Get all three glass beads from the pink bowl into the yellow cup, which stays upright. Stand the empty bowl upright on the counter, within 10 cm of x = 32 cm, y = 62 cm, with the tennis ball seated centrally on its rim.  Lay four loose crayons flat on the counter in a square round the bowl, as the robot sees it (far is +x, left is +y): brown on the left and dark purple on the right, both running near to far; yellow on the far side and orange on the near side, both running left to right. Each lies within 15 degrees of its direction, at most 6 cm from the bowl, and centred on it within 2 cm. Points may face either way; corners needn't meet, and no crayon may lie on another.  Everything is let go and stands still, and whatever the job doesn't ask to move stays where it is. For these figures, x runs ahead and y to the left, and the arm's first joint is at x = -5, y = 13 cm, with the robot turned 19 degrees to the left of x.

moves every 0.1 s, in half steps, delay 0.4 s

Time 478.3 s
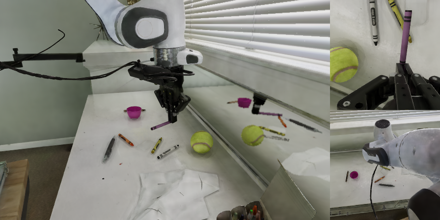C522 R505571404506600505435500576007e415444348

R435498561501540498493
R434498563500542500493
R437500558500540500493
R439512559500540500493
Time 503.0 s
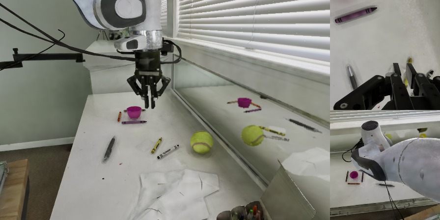C522 R490561407502600501597498477017e404439344

R520486480496506505500
R518488483498504503500
R518488483498504503500
R518490483498504503500
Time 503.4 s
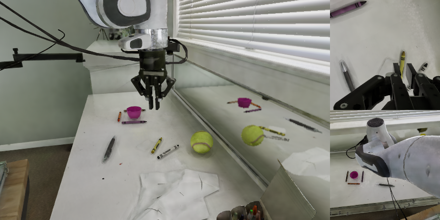C522 R493560403502600501596499473017e405439343

R516490485496504505500
R514490488
R510490493
R507492498
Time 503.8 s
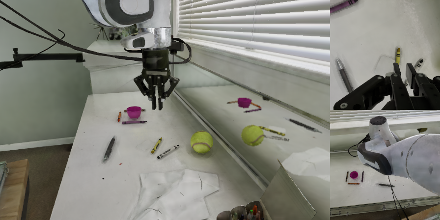C522 R495560401502600501596499472017e405439342

R504494498
R504494498
R504496498
R506496499
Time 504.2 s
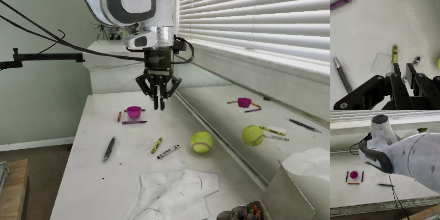C522 R496559399502600501596499471017e405439342

R507498500
R506502502
R503506502
R500508503
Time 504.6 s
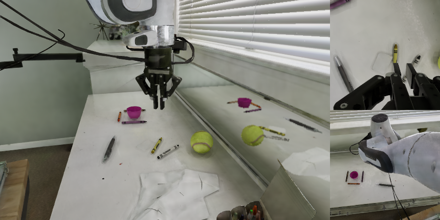C522 R496558399500600500596500470017e405439342

R500506503
hold
hold
hold
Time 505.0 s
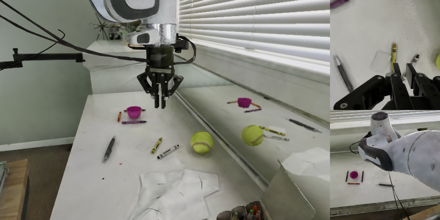C522 R497558399500600500595500470017e406439343

hold
hold
hold
R499522482513500510507
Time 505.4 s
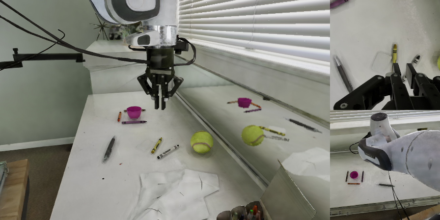C522 R497559399499600500596500470017e407439343

R500544463524500518507
R503544460521498515506
R505560449523498519500
R502566454525496521500
R497564463523496519500
R495564474516498515500
R492556484510498510500
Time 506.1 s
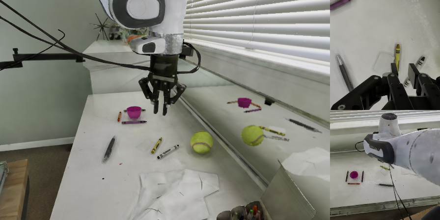C522 R498563395490599511595512471024e410440343

R488548496505498506500
R490540500504498505500
R493534500
R497528498
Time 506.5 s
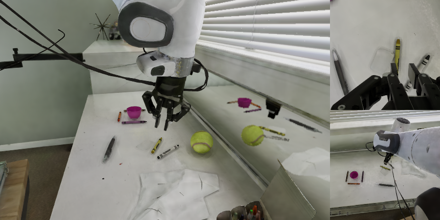C522 R497572391482596522594524474024e415443344

R500526497502500501500
R502522497
R502524497
R504526495
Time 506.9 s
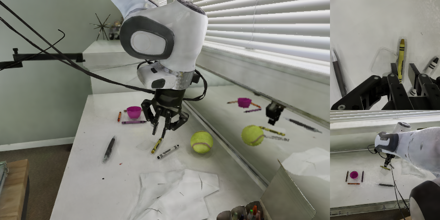C522 R496577391479595524593527476024e417444346

R505520496
R505516496
R505512496
R505508496
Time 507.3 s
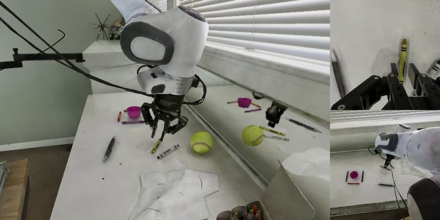C522 R495579391477594525593528477024e419445347

R505506496
R505506496
R502506497
R500504497
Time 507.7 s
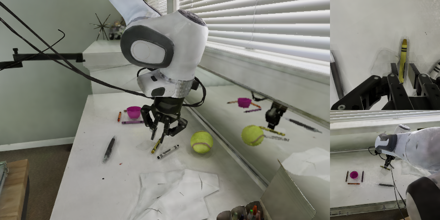C522 R495581391478594525593528476024e419445347

hold
hold
hold
hold
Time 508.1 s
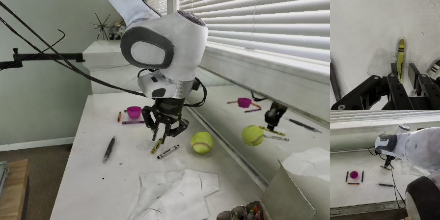C522 R496581391479595524593527476024e420446347

R497504500
R496510502
R493516502
R493518502
R495518504
R495516504
R496512505
R498508503
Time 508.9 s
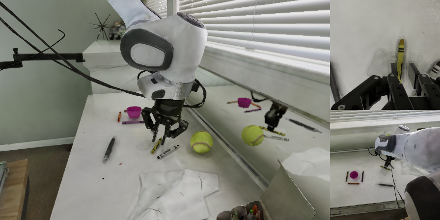C522 R495583391479595524593527476024e420446348

R498504503
hold
hold
hold
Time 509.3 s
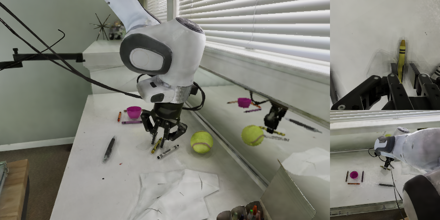C522 R495585392479595524593527476024e421447349

hold
hold
hold
hold
hold
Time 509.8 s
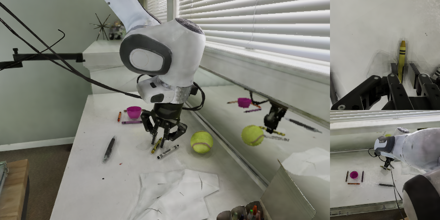C522 R495585392479595524593527476024e421447349

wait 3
R498504499500500500476
R498504499500500500476
R498502499500500500479
R498500499499500502489
R500498500500500500493
R500498500500500500493
R500498500500500500493
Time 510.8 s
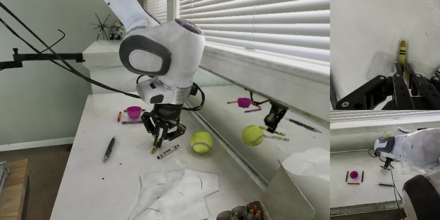C522 R495585392479595524593527476007e421447349

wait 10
R505474494
R511448486
R519414477
R524384468
R519398472
R511426478
R502460484495500504493
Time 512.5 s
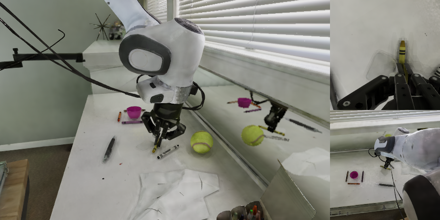C522 R496583391480595525593526476007e420446347

R498482486494500505493
R501492488495500504493
R505494494
R506496495
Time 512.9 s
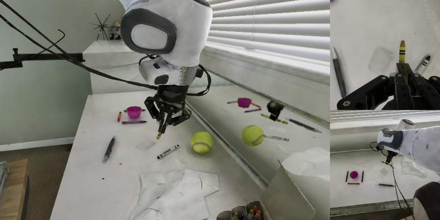C522 R498571389480594526594526477007e416443344

R504496498
hold
hold
hold
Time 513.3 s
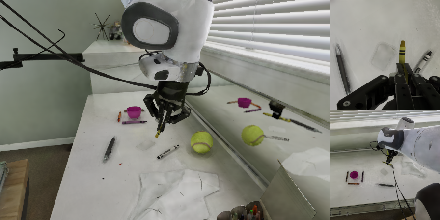C522 R498570388479595524593527477007e415443343

hold
R495502531500496497493
R488502560498490493493
R486502562498490493493
R487502578497488490493
R488504583498488486493
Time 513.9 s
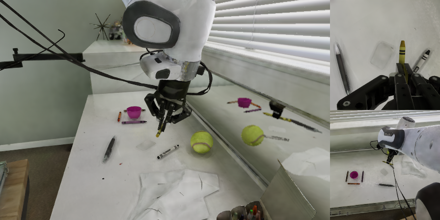C522 R498570388479595524593527477007e415443344

R491506586496488485493
R491508593498488483493
R490510597498486483493
R491510596499486484493
